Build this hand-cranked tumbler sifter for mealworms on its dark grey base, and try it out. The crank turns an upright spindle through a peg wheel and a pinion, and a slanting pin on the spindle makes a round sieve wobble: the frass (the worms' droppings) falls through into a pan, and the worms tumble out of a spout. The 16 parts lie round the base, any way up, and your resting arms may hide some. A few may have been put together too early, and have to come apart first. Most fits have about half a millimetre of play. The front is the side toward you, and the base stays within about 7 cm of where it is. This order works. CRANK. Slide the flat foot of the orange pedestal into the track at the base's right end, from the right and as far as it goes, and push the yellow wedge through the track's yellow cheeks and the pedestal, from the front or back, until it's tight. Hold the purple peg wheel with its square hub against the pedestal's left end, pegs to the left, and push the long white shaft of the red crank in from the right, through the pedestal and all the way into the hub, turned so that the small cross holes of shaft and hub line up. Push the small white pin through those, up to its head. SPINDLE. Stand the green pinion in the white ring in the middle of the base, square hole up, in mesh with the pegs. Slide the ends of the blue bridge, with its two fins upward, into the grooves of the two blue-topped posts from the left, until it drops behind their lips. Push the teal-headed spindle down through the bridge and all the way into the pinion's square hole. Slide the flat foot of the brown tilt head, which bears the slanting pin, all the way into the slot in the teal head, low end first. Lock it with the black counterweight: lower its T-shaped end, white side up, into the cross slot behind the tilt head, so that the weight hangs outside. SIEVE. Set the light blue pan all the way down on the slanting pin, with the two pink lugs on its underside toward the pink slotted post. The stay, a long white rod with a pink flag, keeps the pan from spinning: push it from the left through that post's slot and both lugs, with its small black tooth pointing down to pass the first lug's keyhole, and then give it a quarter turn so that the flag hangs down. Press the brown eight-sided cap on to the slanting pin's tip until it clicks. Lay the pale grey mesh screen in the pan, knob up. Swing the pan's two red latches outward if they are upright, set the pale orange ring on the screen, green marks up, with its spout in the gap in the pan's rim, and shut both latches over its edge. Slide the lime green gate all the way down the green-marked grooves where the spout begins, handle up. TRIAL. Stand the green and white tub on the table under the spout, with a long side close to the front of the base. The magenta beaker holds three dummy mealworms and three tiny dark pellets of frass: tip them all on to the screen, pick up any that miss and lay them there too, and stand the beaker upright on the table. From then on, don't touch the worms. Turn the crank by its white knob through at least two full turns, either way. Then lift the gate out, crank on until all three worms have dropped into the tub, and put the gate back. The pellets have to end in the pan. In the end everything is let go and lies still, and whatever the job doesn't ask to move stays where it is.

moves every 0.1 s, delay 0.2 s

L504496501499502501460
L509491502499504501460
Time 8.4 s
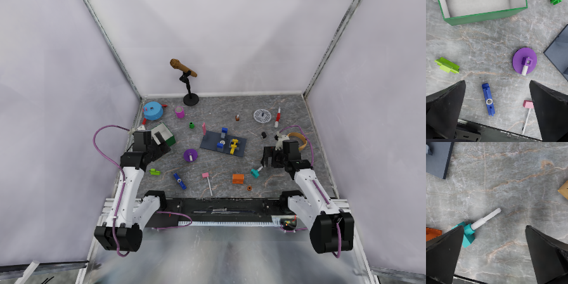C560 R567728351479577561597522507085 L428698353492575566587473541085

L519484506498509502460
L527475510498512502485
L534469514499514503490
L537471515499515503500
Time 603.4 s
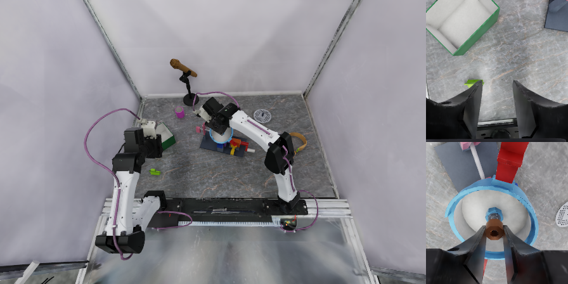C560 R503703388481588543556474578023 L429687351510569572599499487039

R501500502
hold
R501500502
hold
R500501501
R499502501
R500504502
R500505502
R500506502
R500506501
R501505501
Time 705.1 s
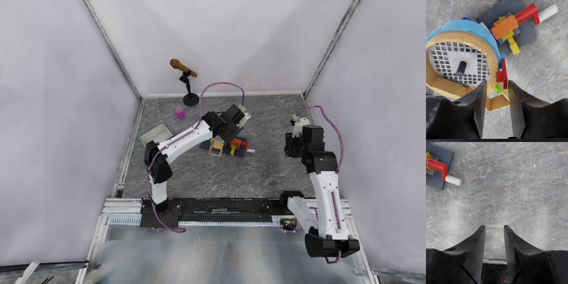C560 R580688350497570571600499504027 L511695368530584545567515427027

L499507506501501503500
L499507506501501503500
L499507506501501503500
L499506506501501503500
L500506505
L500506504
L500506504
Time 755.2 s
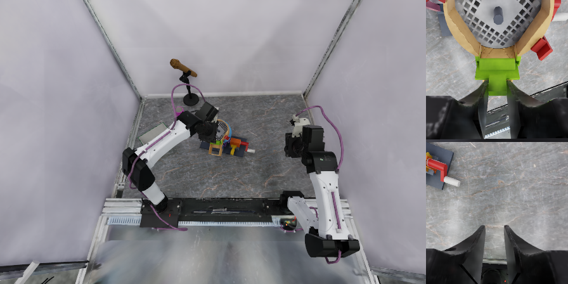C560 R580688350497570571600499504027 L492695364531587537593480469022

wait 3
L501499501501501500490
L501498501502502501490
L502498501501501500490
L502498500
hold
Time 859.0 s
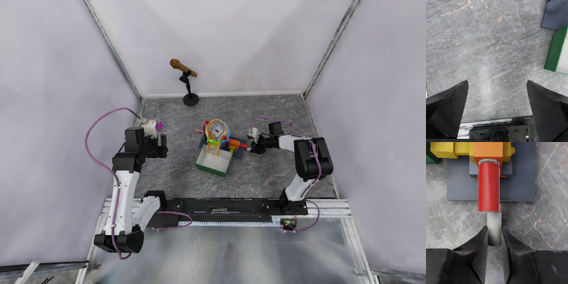C560 R542740378427564525534501594018 L430686351510569572599499487077

R505481527508501501490
R505479529509501501490
R506476530510501502490
R506474531510501502490
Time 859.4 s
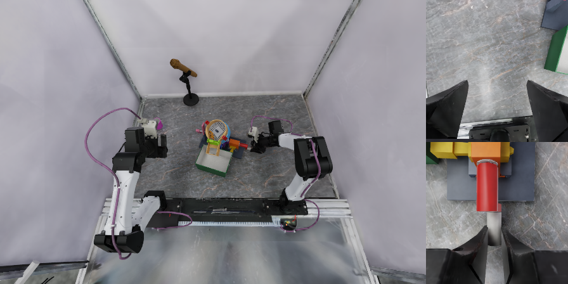C560 R542740378428565523533504594018 L430686351510569572599499487077

R505473531511501502490
R505471530511500502490
R504469528512500502490
R504466527511500503490
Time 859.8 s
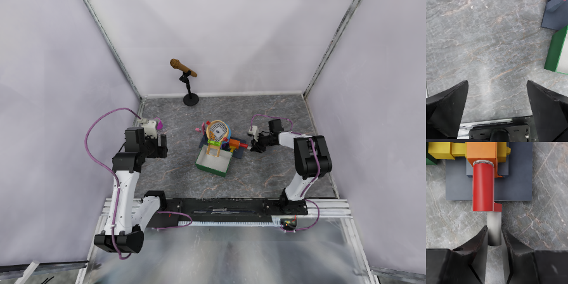C560 R543739379428566522533505594018 L430686351510569572599499487077

R503464525511500503490
R502463523510500503490
R501462521510499503490
R499462517509499504490
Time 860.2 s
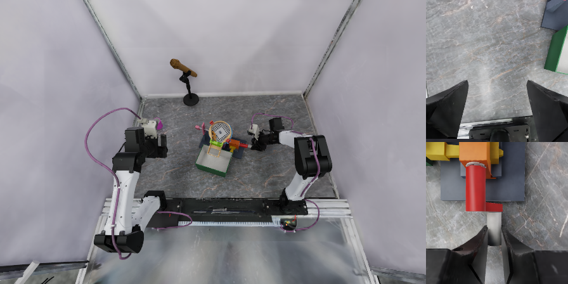C560 R543738382428566524534503594018 L430686351510569572599499487077

R498462513508499504490
R496462511507499504490
R495462508506499505490
R493463505505498505490
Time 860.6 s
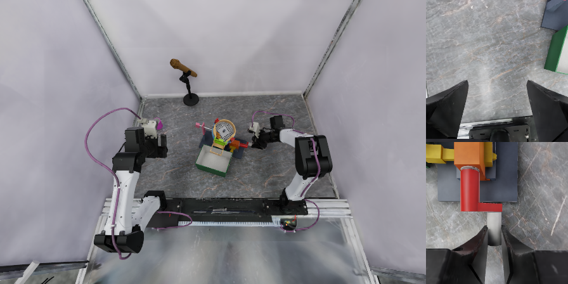C560 R544735383429565525534502594018 L430686351510569572599499487077

R492465501504498505490
R491468498503498505490
R491471496501498505490
R492475494500498505490
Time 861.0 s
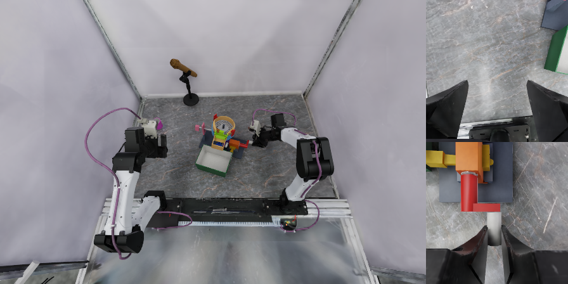C560 R544731384429565526534500594018 L430686351510569572599499487077

R491478492499498505490
R492481494499498504490
R492484492499498504490
R493487491499499503490
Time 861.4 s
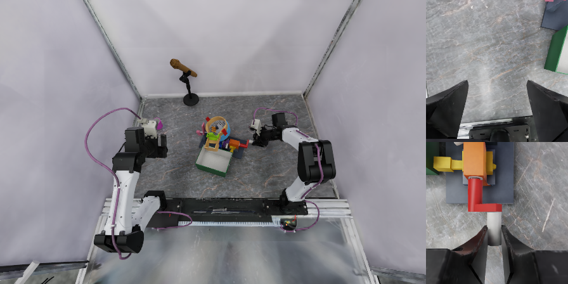C560 R544728383428564527535500594018 L430686351510569572599499487077

R493488489498499502490
R493489487498499502490
R494491485498499501490
R494494485
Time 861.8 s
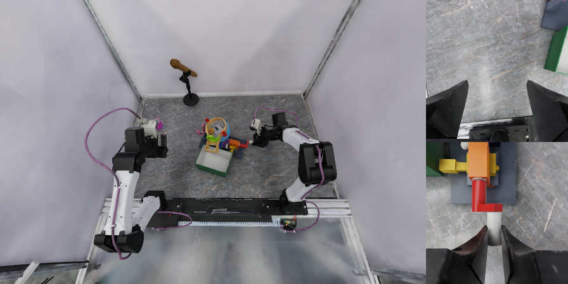C560 R544726382428564526535501594018 L430686351510569572599499487077

R494495484497499501490
R494496483496499501490
R494497481496499501490
R494497479496499501490
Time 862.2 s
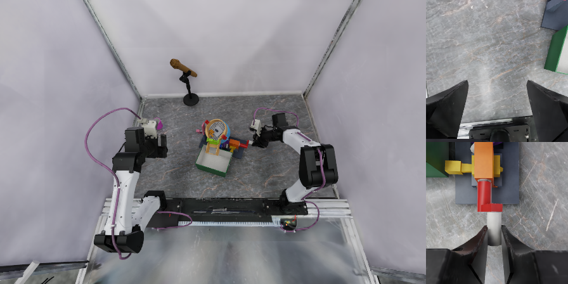C560 R543725380428564526535501594018 L430686351510569572599499487077

R493497477495499501490
R493498477495499501490
R493500477495499501490
R493502476495499500490
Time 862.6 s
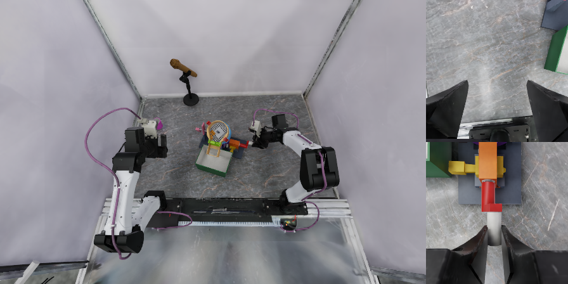C560 R542724378428564527535499594018 L430686351510569572599499487077

R493503476495500500490
R493504476494500501490
R494506476493500501490
R494508476492500501490
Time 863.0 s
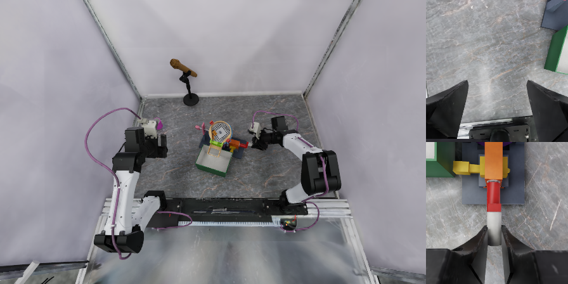C560 R542724376429564529535497594018 L430686351510569572599499487077

R494509476492500501490
R494510475492500500490
R494512475491500500490
R494514474490500500490
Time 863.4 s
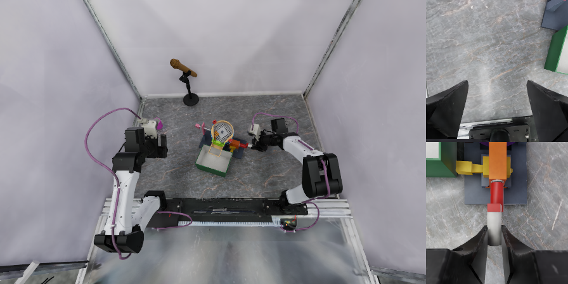C560 R541724375429563530535495593018 L430686351510569572599499487077

R494517473490500501490
R494519473490500500490
R500500500500500500490
R500500500
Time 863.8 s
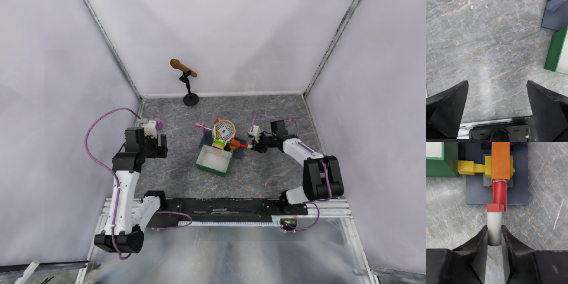C560 R541724373429563531536494593018 L430686351510569572599499487077

R501498502
R499499502
R500499502
R500499502
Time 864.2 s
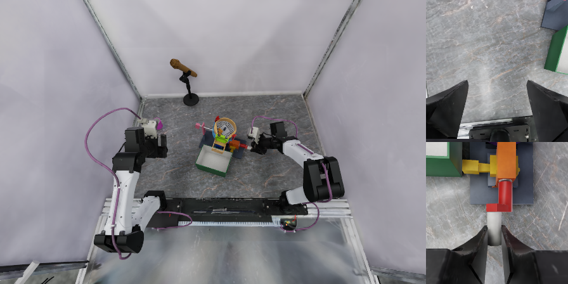C560 R540725372429563531535494593018 L430686351510569572599499487077

R501499502
R500499502
R500499502
R500499502
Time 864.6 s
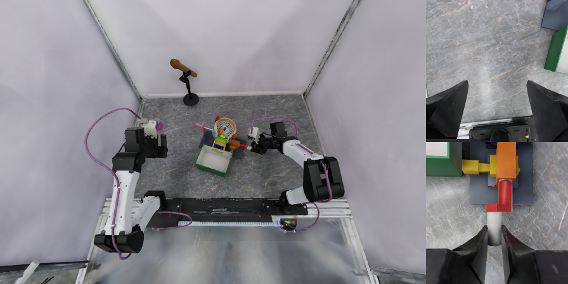C560 R540725372429563531535494593018 L430686351510569572599499487077

R500500500499500500490
R500502497497500500490
R499504495496499500490
R498506492495499500490
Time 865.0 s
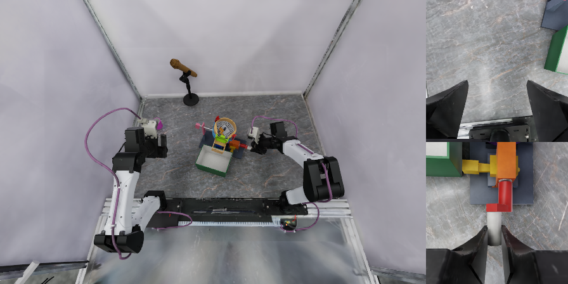C560 R540725372429563531535494593018 L430686351510569572599499487077

R498508490494499500490
R498510488493499500490
R497511485491499501490
R497513483490499501490
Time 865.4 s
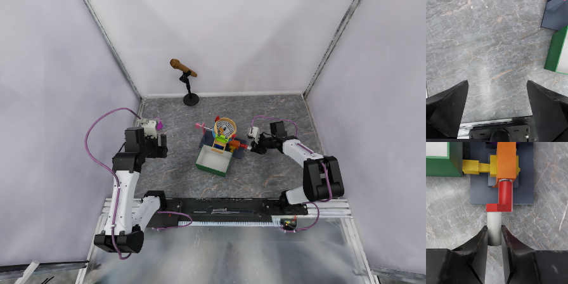C560 R540725372429563530535495593018 L430686351510569572599499487077

R497514481489499501490
R497515480488499500490
R497514481489499500490
R498515483490500499490
